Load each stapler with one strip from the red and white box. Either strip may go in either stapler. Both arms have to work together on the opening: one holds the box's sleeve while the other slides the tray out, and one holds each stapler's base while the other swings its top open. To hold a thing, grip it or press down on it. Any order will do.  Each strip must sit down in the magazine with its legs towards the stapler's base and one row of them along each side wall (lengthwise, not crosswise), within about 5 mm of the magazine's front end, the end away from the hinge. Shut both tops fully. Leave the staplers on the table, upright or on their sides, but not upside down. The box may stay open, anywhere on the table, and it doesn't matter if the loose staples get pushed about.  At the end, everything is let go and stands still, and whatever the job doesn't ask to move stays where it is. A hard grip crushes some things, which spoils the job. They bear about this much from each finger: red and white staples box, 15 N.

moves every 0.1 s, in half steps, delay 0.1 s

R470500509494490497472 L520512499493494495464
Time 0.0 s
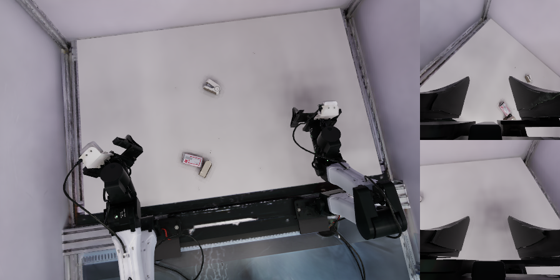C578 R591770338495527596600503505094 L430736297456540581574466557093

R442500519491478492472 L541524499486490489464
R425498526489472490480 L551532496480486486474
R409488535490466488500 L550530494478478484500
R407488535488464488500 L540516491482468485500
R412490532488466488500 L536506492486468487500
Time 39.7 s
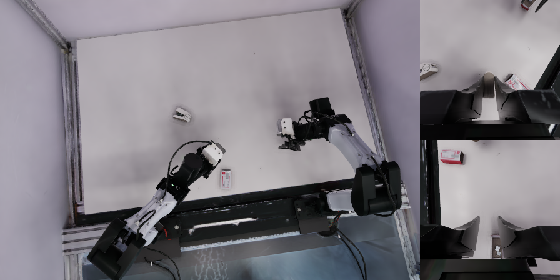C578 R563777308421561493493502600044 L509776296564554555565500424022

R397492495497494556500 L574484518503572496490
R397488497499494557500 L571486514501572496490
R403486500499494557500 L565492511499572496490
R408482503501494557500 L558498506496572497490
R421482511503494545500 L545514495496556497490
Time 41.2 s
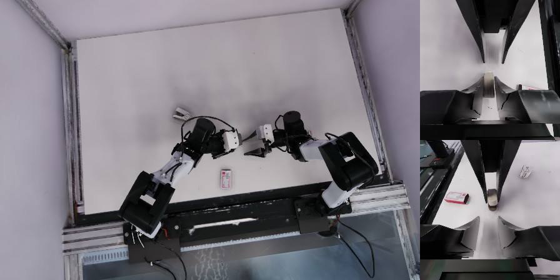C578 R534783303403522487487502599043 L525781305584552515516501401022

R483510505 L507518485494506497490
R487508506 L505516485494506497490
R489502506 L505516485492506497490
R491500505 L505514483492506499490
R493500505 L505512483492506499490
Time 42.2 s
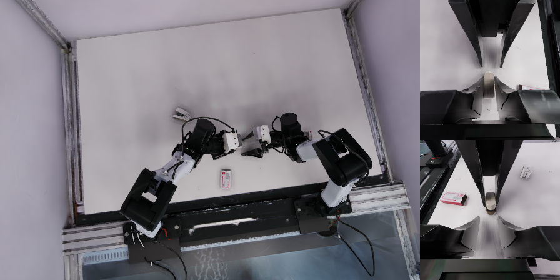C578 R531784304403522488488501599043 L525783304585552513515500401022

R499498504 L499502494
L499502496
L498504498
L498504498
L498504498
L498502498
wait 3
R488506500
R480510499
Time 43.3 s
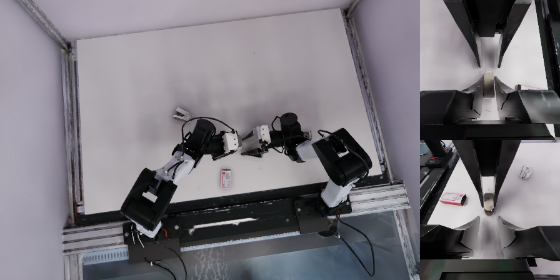C578 R531784304403522488488501599043 L526783303585551511514499401022

R478510498
R475502502
R475496506
R474494508
R475496506
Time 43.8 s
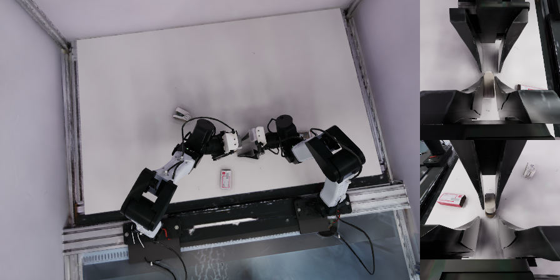C578 R528787303403522487487502599043 L526783303585551511514498401022

R477496506
R477496506
R481496505
R487494506
R491494505
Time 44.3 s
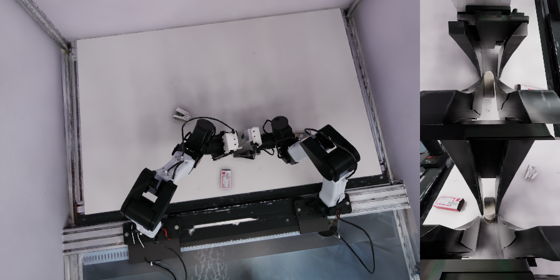C578 R525788302403522487487502599043 L526783303585552511514498401022

R493494505
R493494505
R495494505
R495494503
R497496504
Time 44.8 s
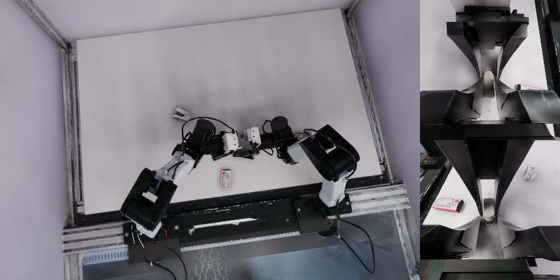C578 R524787303403522488488501599043 L526783303585552511514498401022

hold
hold
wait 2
R500500500500500500491
R500500500500500500491
R500500500500500500482
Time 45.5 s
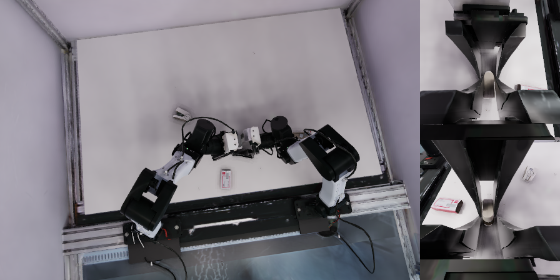C578 R524787303403522488488501599038 L525783303585552511514498401022

R500500500500500500482
R500500500500500500482
R500500500500500500483
R500500500500500500491
R500500500500500500491
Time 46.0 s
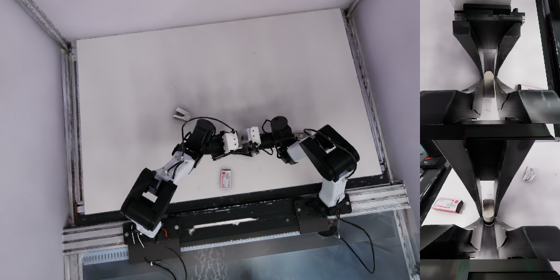C578 R524787303403522488488501599027 L525784303585552511514498401022

R500500500500500500491
hold
L498494500503500482490
L494486499506500466490
L492482499506502452490
L493478495507504446490
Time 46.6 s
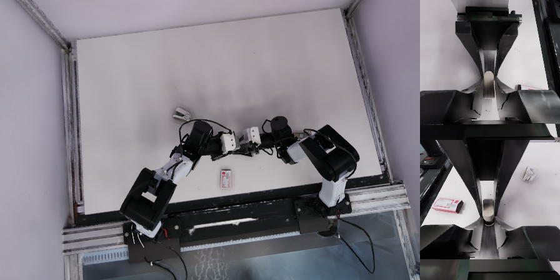C578 R524787303403522487487501599027 L525783303588545513515499401022

L496482499505504456490
R504500503 L496482499505504456490
L494482499506504454490
L496484499505504460490
L498488500505504472490
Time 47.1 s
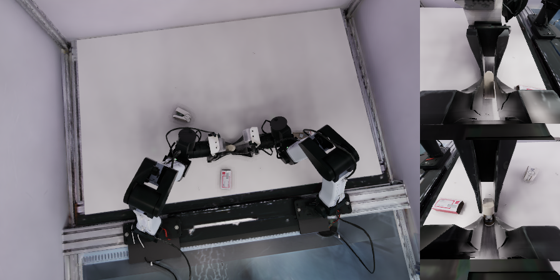C578 R523787303403522487487502599027 L523780303597519514514498401022

L500492502502500486490
L500496502501500494490
L500496502
L500498502
L501498504
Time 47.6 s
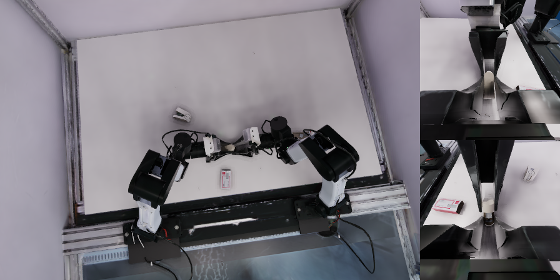C578 R523787303403522487488502599027 L523779303598511513514498401022

L501498504
L502498502
hold
hold
hold
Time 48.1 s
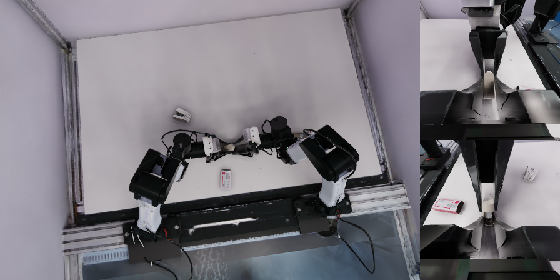C578 R523787303403522488488502599027 L523779303599510513514498401022

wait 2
L492492501502500500508
L482486499
L472482497
L464480494
L457482493
L453490492
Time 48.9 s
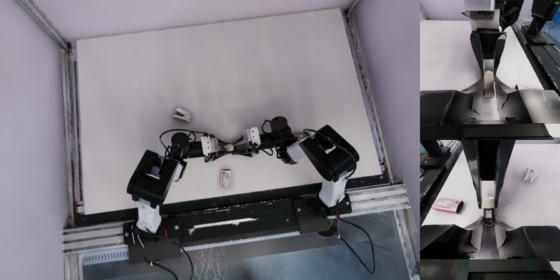C578 R523787303403521487487500599027 L521777302599509512512498401023

L453500492
L453508492
L463510494
L466514494499496504500
L468516497499494504500
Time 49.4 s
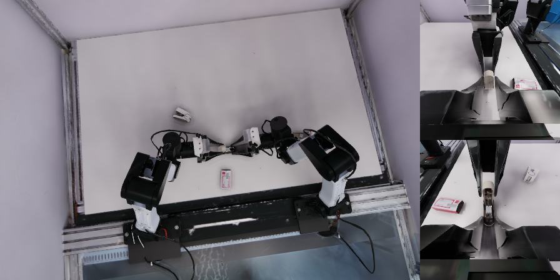C578 R523787303403522487487500599027 L515776301599508511511499401023

L468520497499494504500
L470518497499494504500
L472522497497494504500
L474526498497494504500
L474530496499494504500
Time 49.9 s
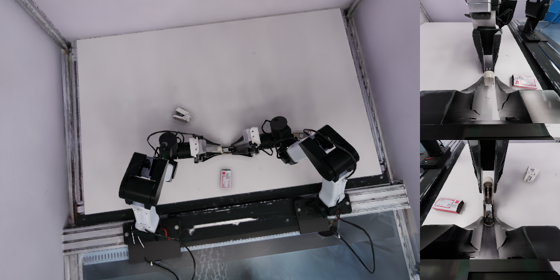C578 R523787303403522487487501599027 L513776301599508510510499401022

L476528496499494504500
L480526497497492506500
L484526497497492506500
L484526499497492506500
L486524498497492506500
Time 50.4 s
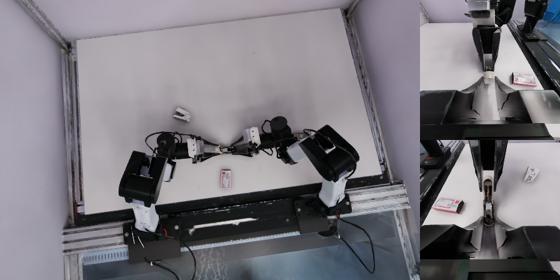C578 R523787303403522487487501599027 L511777301599507510510500400022

L486524498497492506500
L488524498495494505500
L492520499495496505500
L496516499493498505500
L498514500493498503500
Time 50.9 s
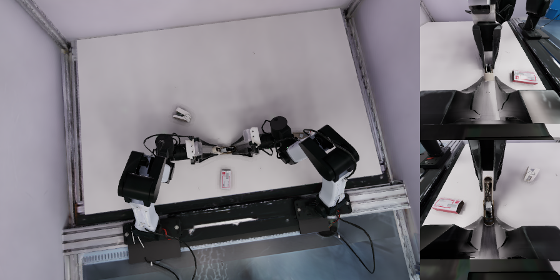C578 R523787303403522487487501599027 L509778301599508512512501401022

L500510500495498503500
L502508500
L502506500
L502504500
hold
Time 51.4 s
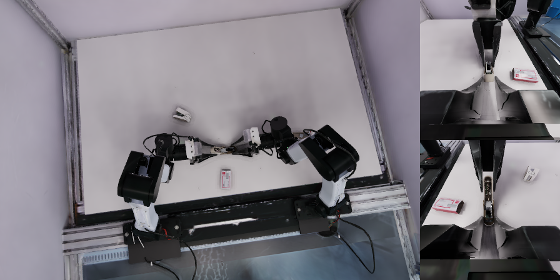C578 R523787303403522487487501599027 L509779301599509512512500401022

hold
hold
hold
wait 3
L502500502498498500516
L502498502498498500516
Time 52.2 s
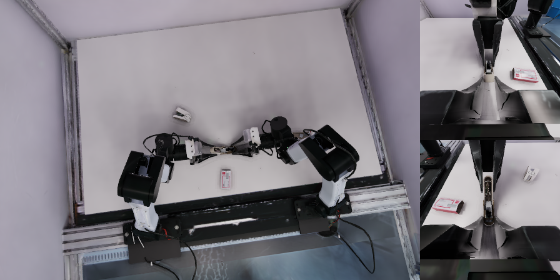C578 R523787303403522487487501599027 L509780301599510513513499401023

L502494500502500498513
L505486495505508495500
L508484491507510495500
L507484493507510495500
L507484493509510495500
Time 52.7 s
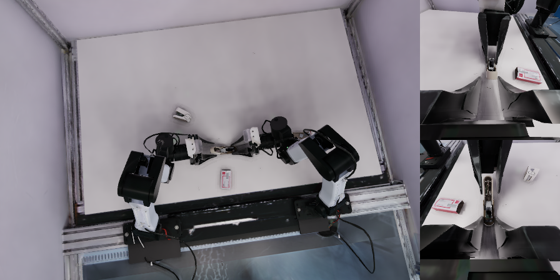C578 R523787303403522487487501599027 L508782302598512517518495402037

R500500500500500500520 L505486495507508495500
R500500500500500500520 L502488498507506497500
R498500500500500500518 L502492500
R497496504
R497496504 L499498504
